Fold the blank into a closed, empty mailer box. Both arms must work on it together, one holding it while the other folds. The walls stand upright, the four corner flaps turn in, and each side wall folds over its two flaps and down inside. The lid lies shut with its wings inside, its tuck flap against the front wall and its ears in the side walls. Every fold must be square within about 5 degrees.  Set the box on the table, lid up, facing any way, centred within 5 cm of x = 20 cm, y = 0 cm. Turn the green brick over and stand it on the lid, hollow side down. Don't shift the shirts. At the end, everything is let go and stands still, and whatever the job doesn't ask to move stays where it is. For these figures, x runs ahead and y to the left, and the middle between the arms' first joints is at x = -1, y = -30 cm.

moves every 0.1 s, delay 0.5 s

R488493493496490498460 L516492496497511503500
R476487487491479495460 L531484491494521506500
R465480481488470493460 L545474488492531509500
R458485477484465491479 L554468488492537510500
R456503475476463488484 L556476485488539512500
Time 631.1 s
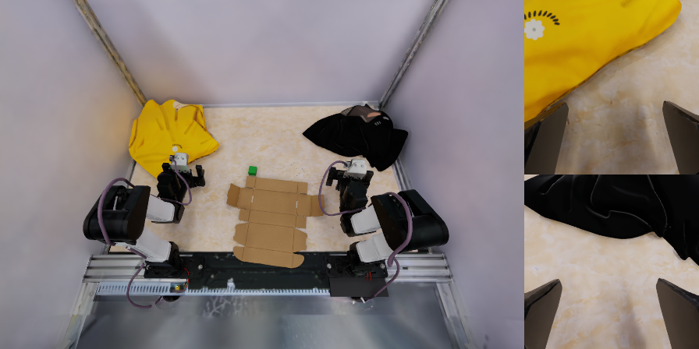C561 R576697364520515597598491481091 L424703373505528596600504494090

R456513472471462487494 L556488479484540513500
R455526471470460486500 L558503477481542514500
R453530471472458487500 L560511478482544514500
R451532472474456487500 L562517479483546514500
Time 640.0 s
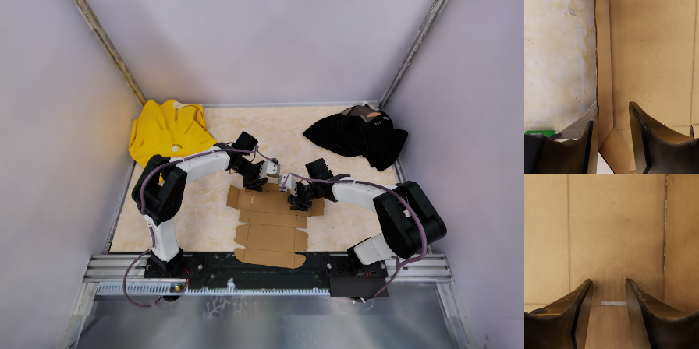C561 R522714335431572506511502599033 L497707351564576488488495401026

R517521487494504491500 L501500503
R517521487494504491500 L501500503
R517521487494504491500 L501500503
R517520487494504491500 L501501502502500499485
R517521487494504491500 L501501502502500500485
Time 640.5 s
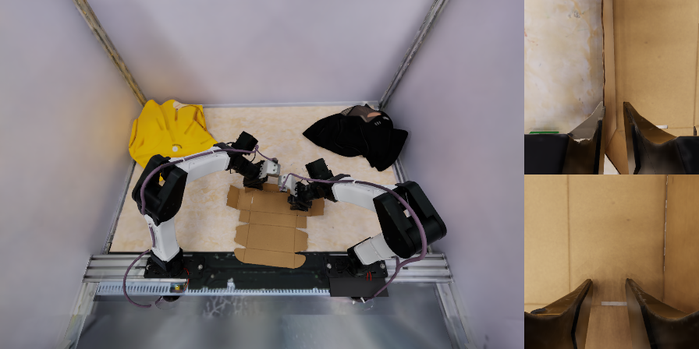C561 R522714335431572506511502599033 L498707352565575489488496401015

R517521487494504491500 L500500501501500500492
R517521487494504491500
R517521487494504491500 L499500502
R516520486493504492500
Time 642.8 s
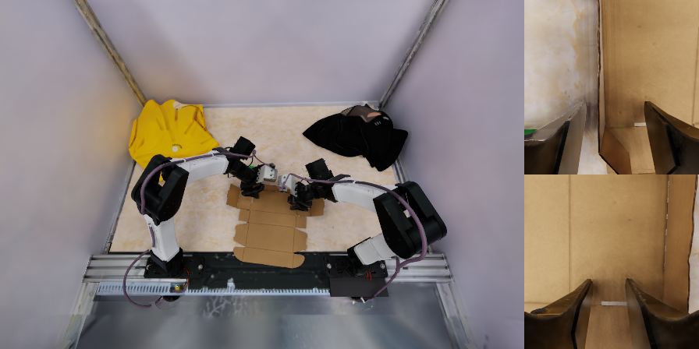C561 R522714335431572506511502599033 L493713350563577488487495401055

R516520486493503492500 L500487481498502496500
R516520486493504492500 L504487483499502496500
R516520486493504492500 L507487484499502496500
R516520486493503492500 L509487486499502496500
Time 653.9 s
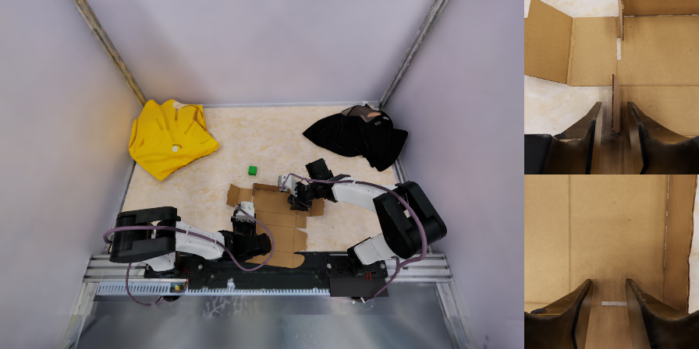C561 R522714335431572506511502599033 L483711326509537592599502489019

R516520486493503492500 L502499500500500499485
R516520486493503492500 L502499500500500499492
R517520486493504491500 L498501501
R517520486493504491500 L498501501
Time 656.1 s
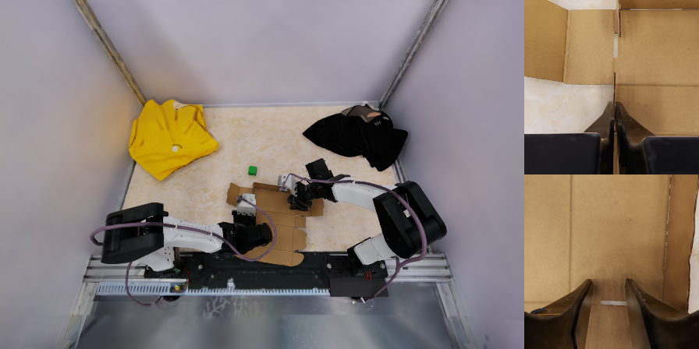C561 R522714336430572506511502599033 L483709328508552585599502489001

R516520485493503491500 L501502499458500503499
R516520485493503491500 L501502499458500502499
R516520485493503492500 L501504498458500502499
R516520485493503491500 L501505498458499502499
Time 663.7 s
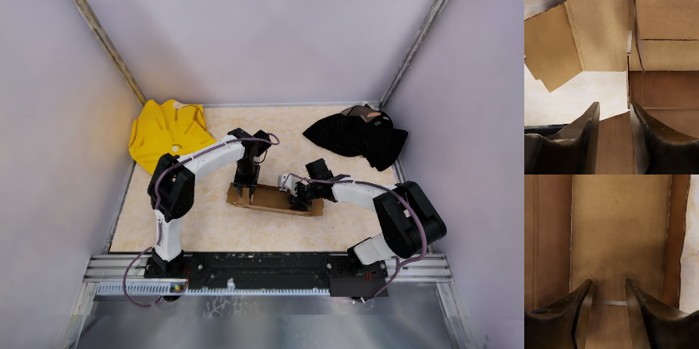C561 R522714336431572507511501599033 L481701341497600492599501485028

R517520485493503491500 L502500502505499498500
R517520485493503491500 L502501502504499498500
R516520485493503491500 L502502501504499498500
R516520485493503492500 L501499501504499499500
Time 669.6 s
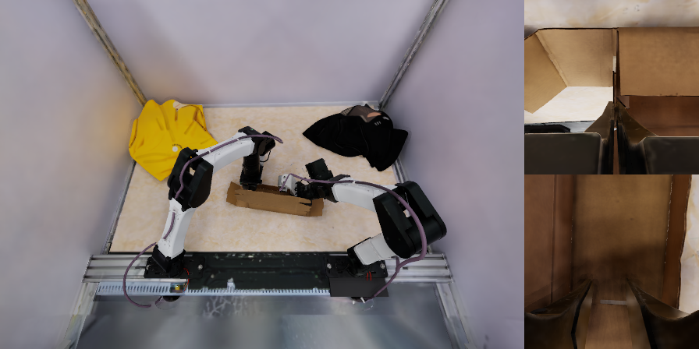C561 R522714336430572507511501599033 L485708343497597476599500486001

R516520485493503491500 L500500499499500500528
R516519485493503491500 L500500499499500500528
R516519486493503491500 L501500499500499500523
R516519485493503491500 L506499505503499497500
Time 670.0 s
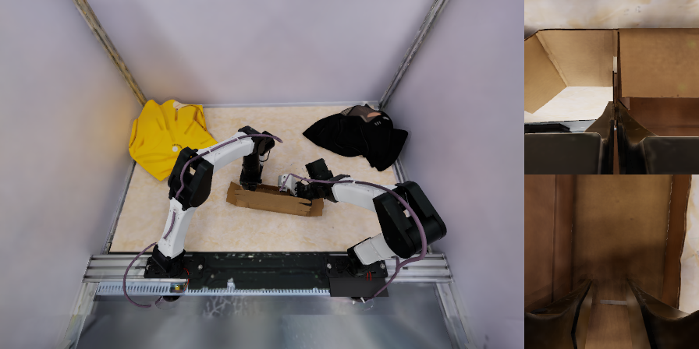C561 R522714336430572507511501599033 L485708343497597475599500486001

R517520485493503491500 L508497507505498496500
R516519486493503491500 L508497507505498496500
R516519485493503491500 L508497507505498496500
R516519485493503491500 L507489507505499497500
R516519486493503491500 L506480506506499497500
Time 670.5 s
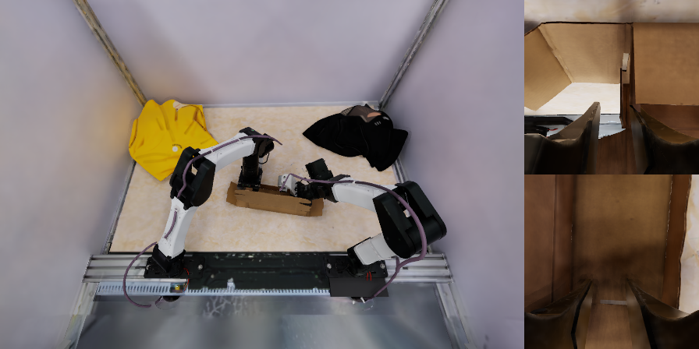C561 R522714336430572507511501599033 L483709340493595470599503485028

R516519486493503492500 L504472506506499498500
R516519486493503491500 L505465506507499497500
R516519485493503491500 L493466510508499498508
R516519486493503491500 L481471511507499499508
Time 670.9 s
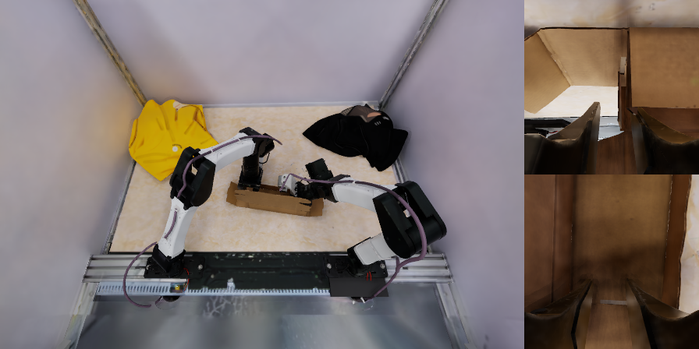C561 R522714336430572507511501599033 L483709341494596472599502485028

R516519485493503491500 L480479508505500500506
R516519485493503491500 L475489507503500501535
R516519485493503491500 L475497504501502501535
R516519486493503491500 L477500503501503501525
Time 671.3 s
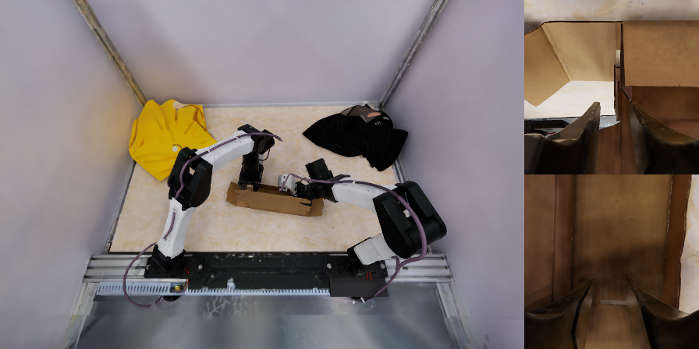C561 R522714336430572507511501599033 L484705343496597476599500486028

R516519485493503491500 L484499505502503500500
R516519485493503491500 L489497507504503499500
R516519486493504492500 L491496507504503498500
R517519485493503491500 L491497506503503498500
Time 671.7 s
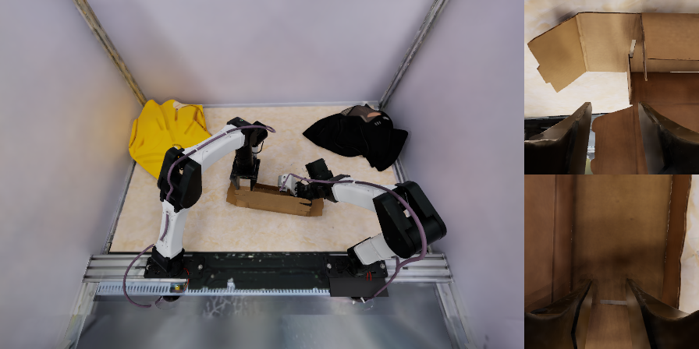C561 R522714336430572507511501599033 L479700346498598481599500489056

R516519485493503491500 L490497507503502498500
R517520485493503491500 L490497507503502499500
R516520485493503491500 L490497505503502499500
R516519485493503491500 L492497505503503499500
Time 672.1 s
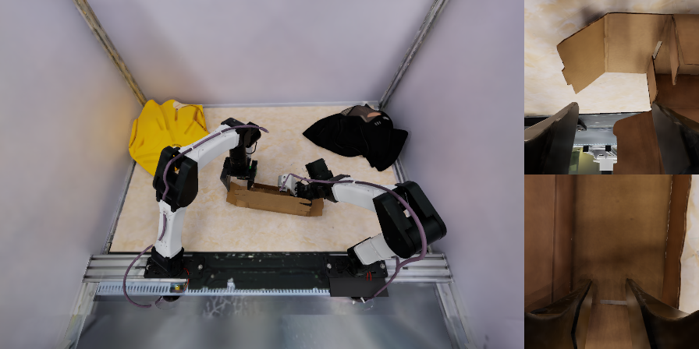C561 R522714336430572507511501599033 L474701347496598480599501488069

R517519485493504491500 L494496504503503499500
R516519485493503491500 L497496504503502499500
R516519485493503491500 L498496503503502499500
R516519486493503491500 L499495503503502499500
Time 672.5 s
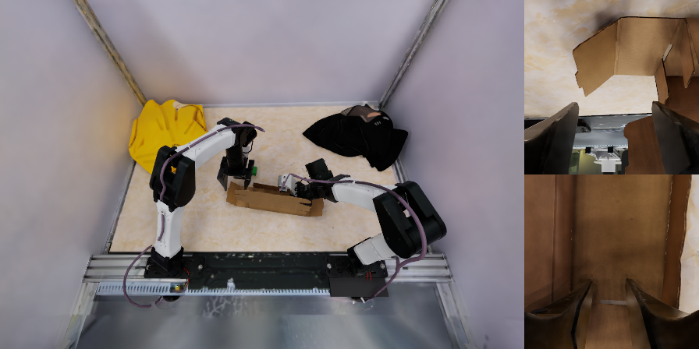C561 R522714336430572507511501599033 L471702348497598480599501489069

R516519485493503491500 L499495503503502499500
R516519485493503491500 L499495503503502499500
R516519486493503491500 L499496503
R516519486493503491500 L499497502
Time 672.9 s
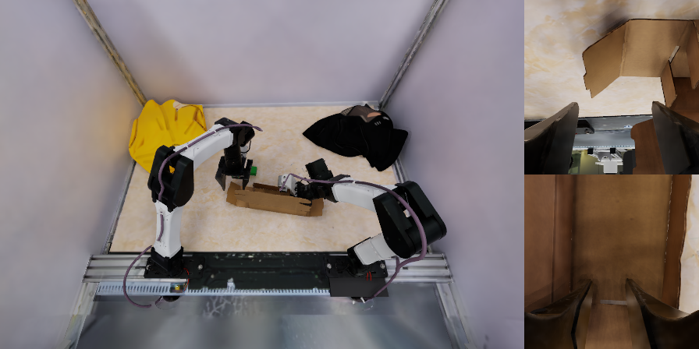C561 R522714336430572507511501599033 L470702348497598481599501488069

R516519486493503491500
R516519485493503491500
R516519486493503491500
R516519486493503492500
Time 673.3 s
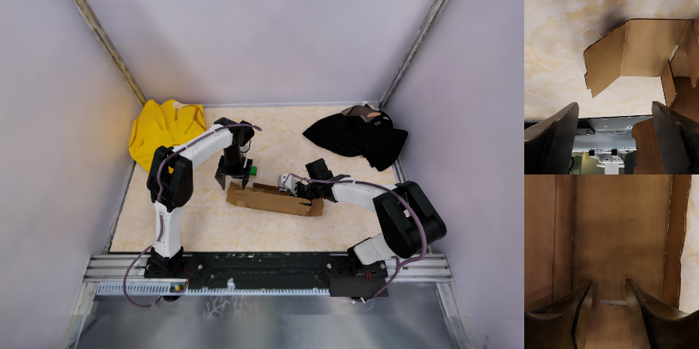C561 R522714336430572507511501599033 L469701349497598482599500487069

R516519485493503492500 L510501500502500500461
R516519485493503491500 L519500501504500499461
R516519485493503491500 L527499501506500499471
R516519485493503491500 L533498501507500499500
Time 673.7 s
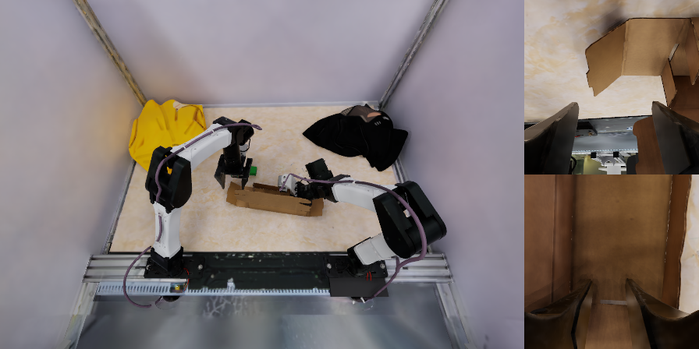C561 R522714336430572507511501599033 L469700349498599484599500486069

R517519486493504491500 L538496502509500499500
R516519486493503491500 L539496505510499498500
R516519486493503491500 L536500507509498498500
R516519485493503492500 L534505507508497498500
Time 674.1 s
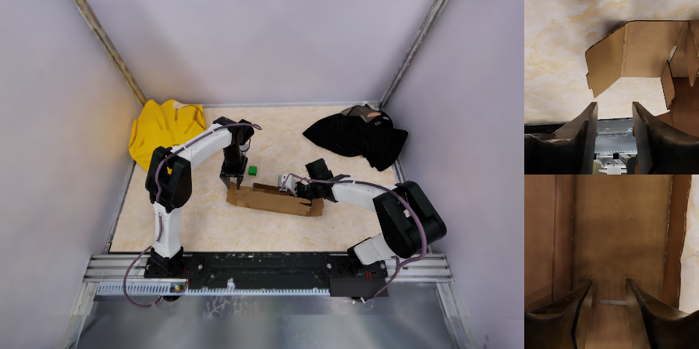C561 R522714336430572507511501599033 L470701349498599485599500486032

R516519485493503491500 L525511507506497499500
R516519485493503491500 L518517506504497500500
R516519486493503491500 L512521505502497501500
R516519485493503491500 L509524503
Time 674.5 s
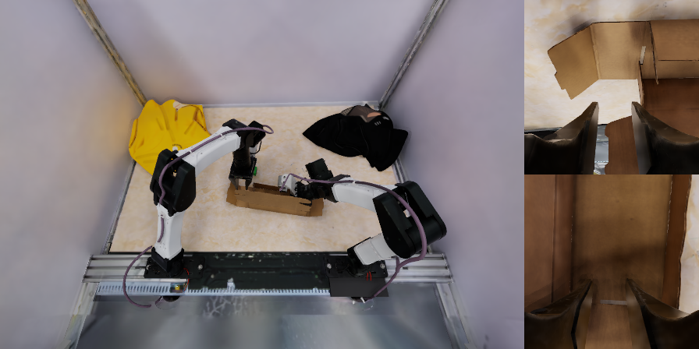C561 R522714336430572507511501599033 L479699349498600492598500483031

R516519486493504491500 L507526500
R516519485493503491500 L506526498498498502500
R516519485493503491500 L506523498
R517519486493504491500 L506519499498499501483
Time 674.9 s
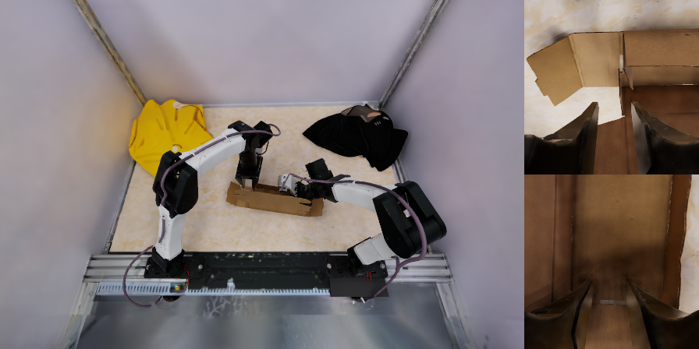C561 R522714336430572507511501599033 L484699350500600499599499483031

R516519486493503491500 L505516499499499501483
R516519485493503492500 L504514498498499501488
R516519486493503492500 L503513497
R516519486493503491500 L504512497498499502486
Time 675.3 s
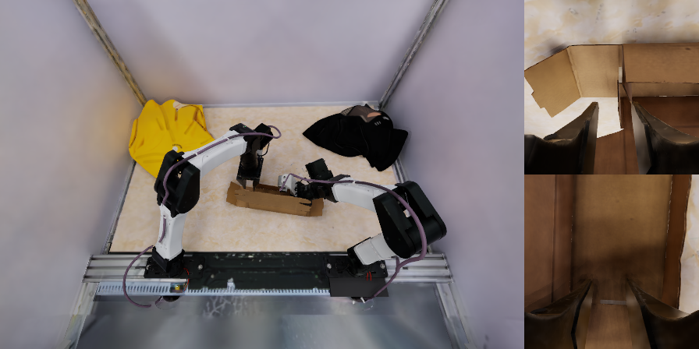C561 R522714336430572507511501599033 L484703351500600500599500484031

R516519485493503491500 L505512497498499501486
R516519485493503491500 L505512496498499501492
R516519485493503491500 L504512497
R516519486493503492500 L504511497
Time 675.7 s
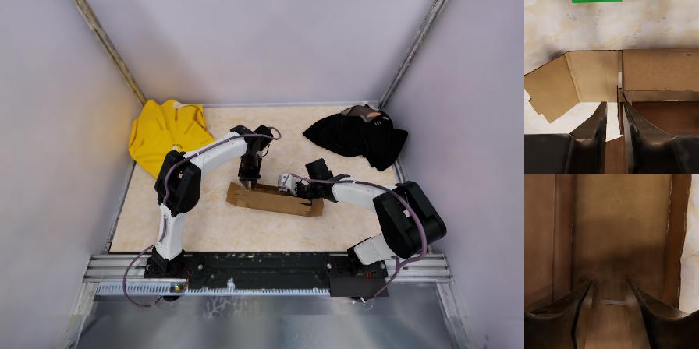C561 R522714336430572507511501599033 L485704351501600500599499484014

R516519486493503491500 L503508497
R516519485493503491500 L503503499495500501500
R516519485493503491500 L503498501493500501500
R516519485493503491500 L502495503490500501500
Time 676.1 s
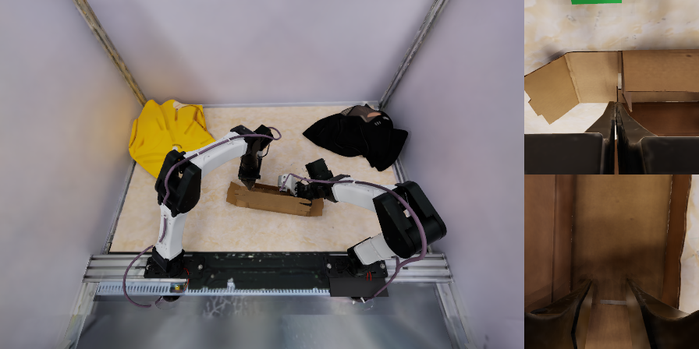C561 R522714336430572507511501599033 L485705351501600500599499484000

R516519486493503492500 L501491502488500501500
R516519486493503491500 L499490498489501500500
R516519485493503491500 L496490497492501500500
R516519486493503492500 L493491496494501500500
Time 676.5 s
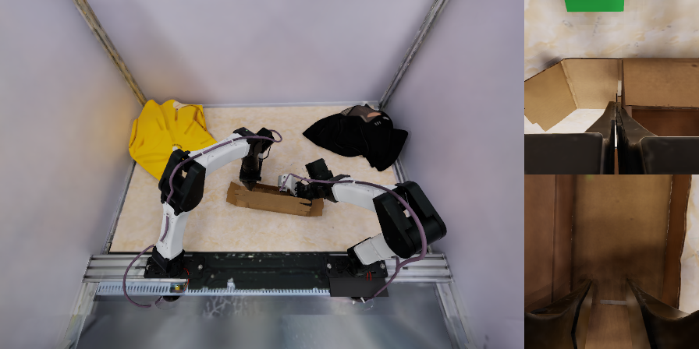C561 R522714336430572507511501599033 L485708351499600497599501486000

R516519486493503492500 L494491497496501499500
R516519485493503491500 L496491499497501499500
R516519485493503491500 L497492500497501498500
R516520485493503491500 L497492500
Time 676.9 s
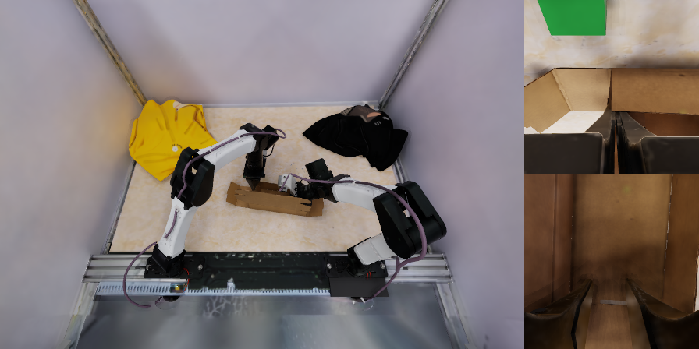C561 R522714336430572507511501599033 L488709353497600491599502486000

R516519485493503491500 L498495500
R516519486493503491500 L498498499
R516519485493503491500
R516519485493503491500
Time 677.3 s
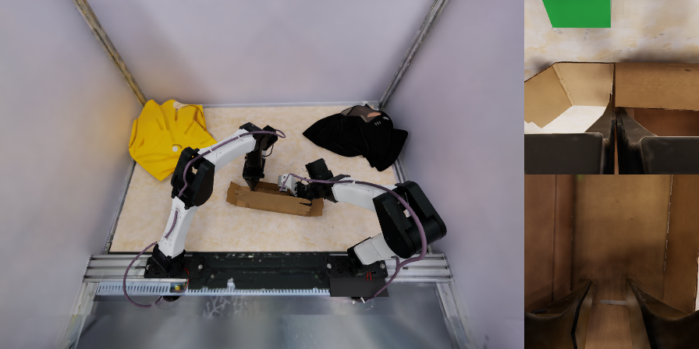C561 R522714336430572507511501599033 L487708352496599488599502486000

R516519486493503491500
R516519485493503491500
R516519485493503491500 L501500501501500500528
R516519485493503491500 L501500500501500500528
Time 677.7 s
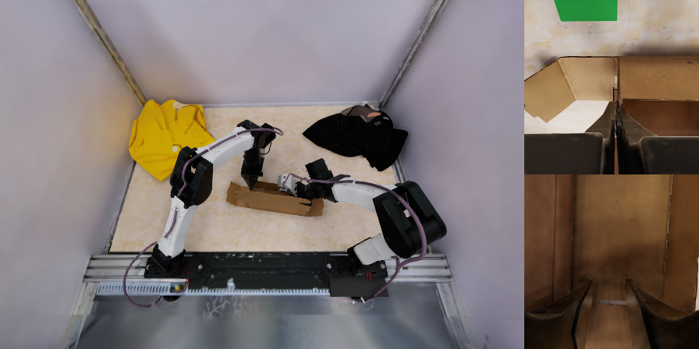C561 R522714336430572507511501599033 L486707352497599486599501485000

R516519485493503492500 L501500501501500500524
R516519485493503491500
R516519485493503491500
R516519485493503491500
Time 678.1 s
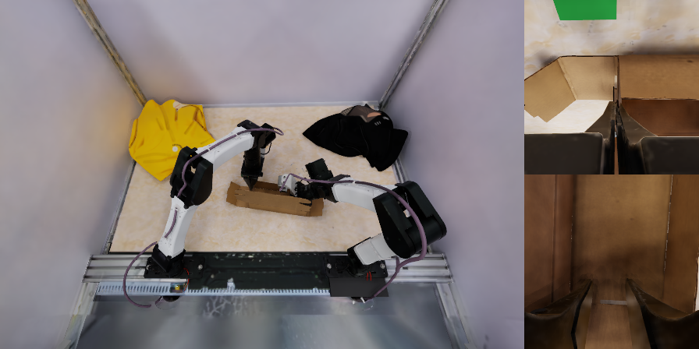C561 R522714336430572507511501599033 L486707352497599485599500485002

R516519486493503491500
R516519485493504491500 L501494500
R516519485493503491500 L500488499
R517519485493504491500 L500482499
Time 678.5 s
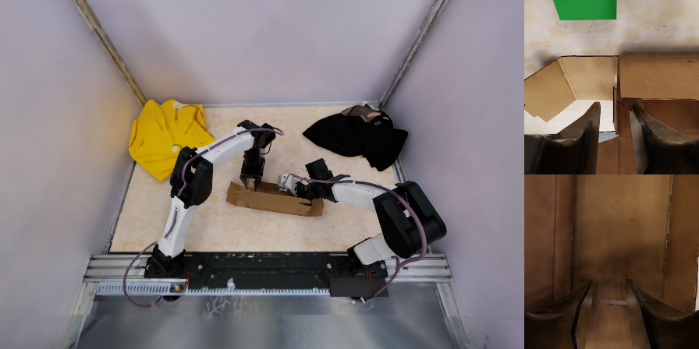C561 R522714336430572507511501599033 L486707352497599485599500485027

R516519485493503492500 L499477497
R516519485493503491500 L485477495500500501508
R516519485493503491500 L473479493499500501508
R517519485493503491500 L473483492499500501507
R516519485493503491500 L468486494499500501532
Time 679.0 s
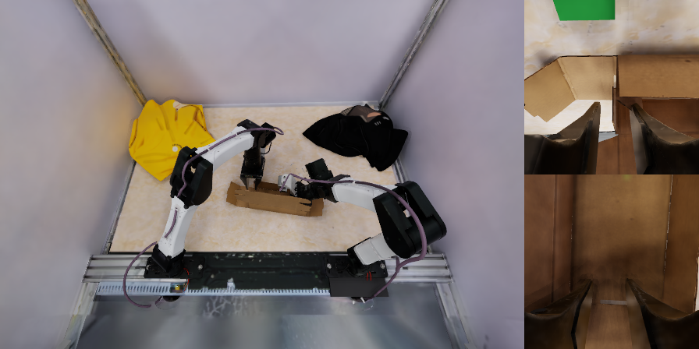C561 R522714336430572507511501599033 L486706352498599486599500485027

R516519486493503491500 L471492495499501500531
R516519485493503491500 L472497494499501501522
R516519485493503492500 L480497497
R516519485493503492500 L484496500
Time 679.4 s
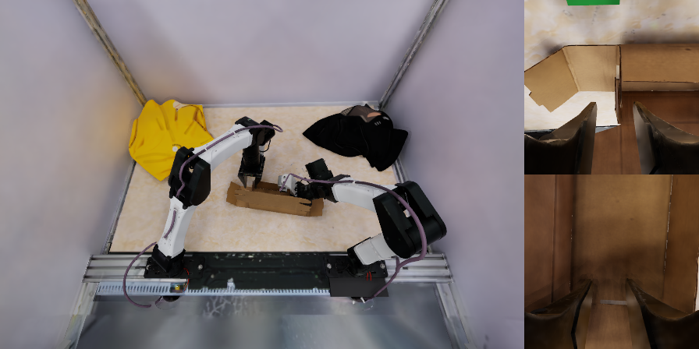C561 R522714336430572507511501599033 L484703352498599485599500485034

R516519485493503491500 L487495500503502499500
R516519485493503491500 L486495499502502499500
R517519485493503491500 L486495500
R516519485493503492500 L486496501
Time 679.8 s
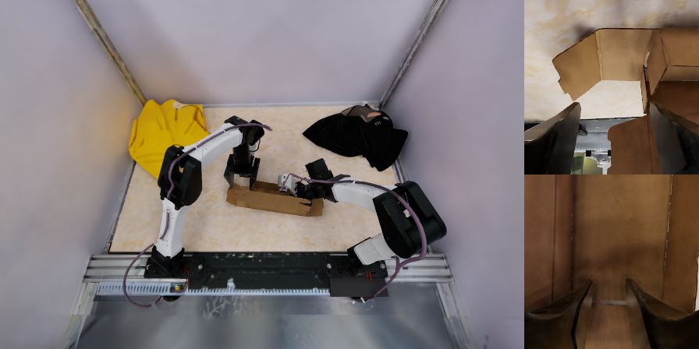C561 R522714336430572507511501599033 L476702350496598482599501486065

R516519485493503491500 L486497500
R516519485493503491500 L487496500
R516519485493503491500 L490495500
R516519485493503492500 L493494501503500499500
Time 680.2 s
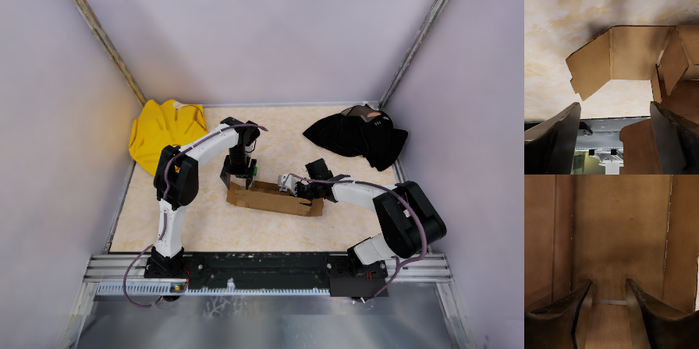C561 R522714336430572507511501599033 L473702349496598481599501486065

R517519485493503492500 L495494501
R517519485493503491500 L495494500
R516519485493503491500 L495494500
R516519485493503491500 L495494499
